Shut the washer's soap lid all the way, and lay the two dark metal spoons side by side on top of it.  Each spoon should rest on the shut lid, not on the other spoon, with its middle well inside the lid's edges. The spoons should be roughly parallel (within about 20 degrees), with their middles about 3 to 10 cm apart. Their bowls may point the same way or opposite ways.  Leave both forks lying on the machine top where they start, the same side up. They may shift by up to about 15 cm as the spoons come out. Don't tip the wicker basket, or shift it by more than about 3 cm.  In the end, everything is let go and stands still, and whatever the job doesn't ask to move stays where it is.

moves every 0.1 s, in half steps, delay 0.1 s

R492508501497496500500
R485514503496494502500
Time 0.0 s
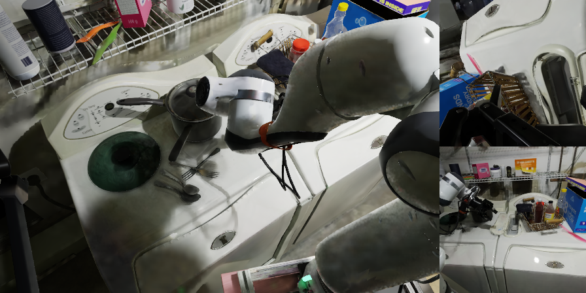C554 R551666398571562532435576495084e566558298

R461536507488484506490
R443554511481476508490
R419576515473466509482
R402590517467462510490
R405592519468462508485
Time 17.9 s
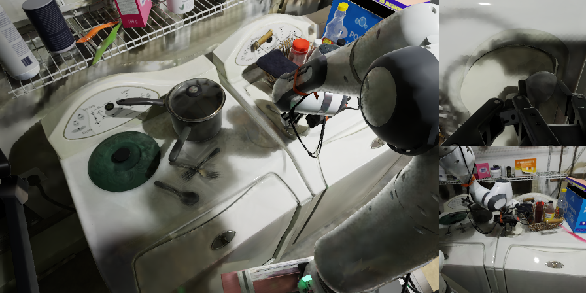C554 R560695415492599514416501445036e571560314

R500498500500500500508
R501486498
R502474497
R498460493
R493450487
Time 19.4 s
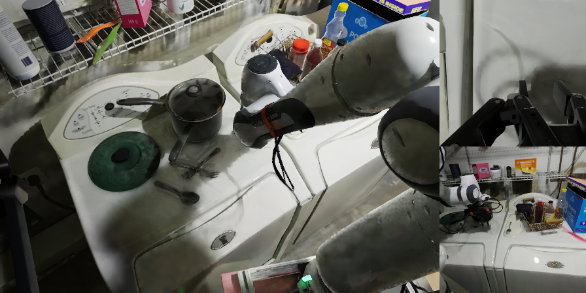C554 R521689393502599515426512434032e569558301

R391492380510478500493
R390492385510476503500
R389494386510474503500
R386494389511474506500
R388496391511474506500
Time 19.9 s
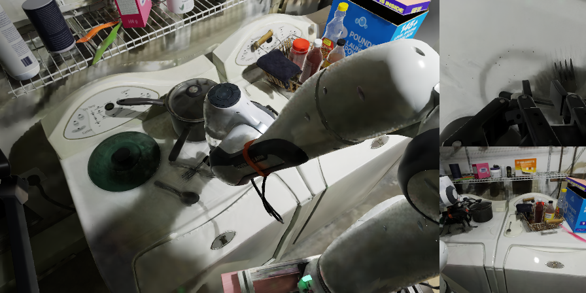C554 R493688370496598519439513422025e568557294

R390498395511474509500
R402500405511474509500
R410506414509476507500
R435510433508482506500
R453510453505488504500
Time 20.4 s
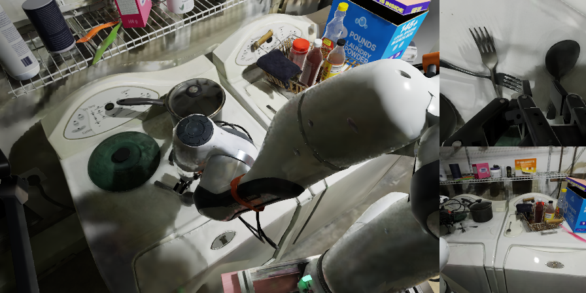C554 R474687352486596523452513413025e566557292

R473508476503494502500
R489506491
R496504499
R497504500
hold
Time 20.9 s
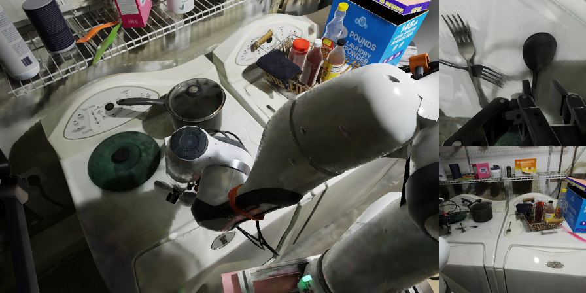C554 R470688348483596523456513411025e564558293

hold
hold
hold
hold
R502500504
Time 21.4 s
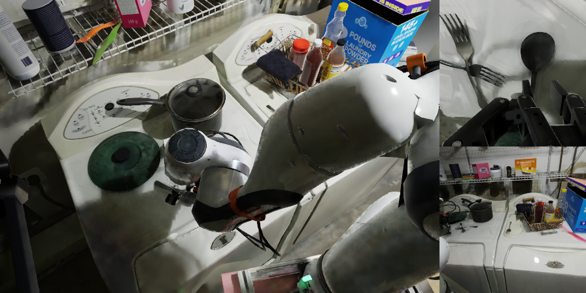C554 R469688347484596523455514412025e564558293

R502500504
hold
hold
hold
hold
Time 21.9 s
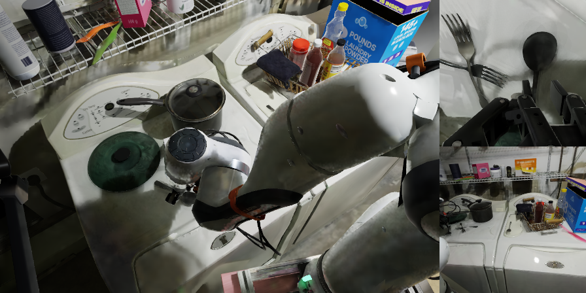C554 R469688348484596524455514412025e563558294

R495508503
R485514509
R472532516
R461546520
R465556518
R470560515
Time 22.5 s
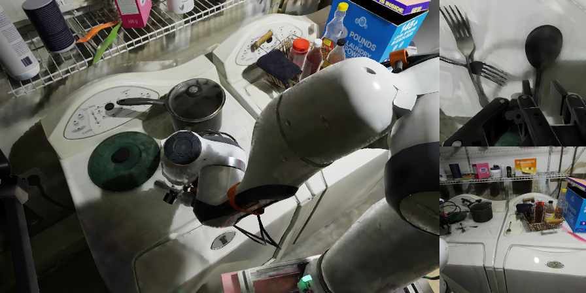C554 R467692350484595525455516412025e560559298

R478552508
R483540505
R489526504
R493514502
R498506503
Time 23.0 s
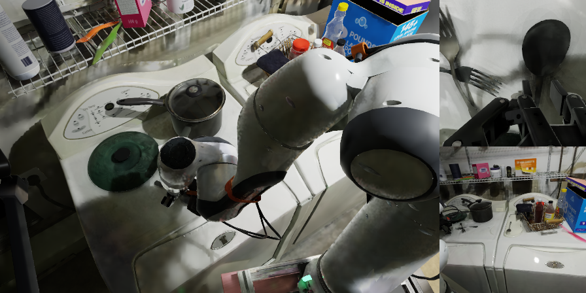C554 R464700351484596524455515412025e553561307

R498502503
hold
hold
hold
hold
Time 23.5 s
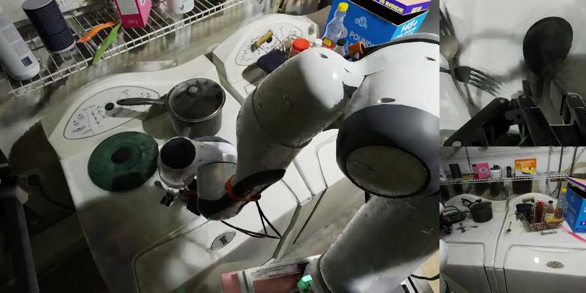C554 R464700352484596524455514412025e553562308

hold
R499500494
R499500494
hold
hold
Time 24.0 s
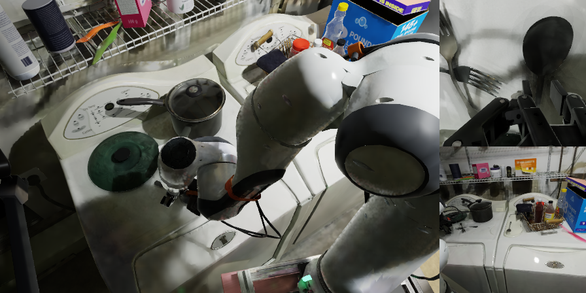C554 R463700352484596524455514412025e553562308

hold
hold
R502500501500500500475
R502500501500500500475
R502500501500500500477
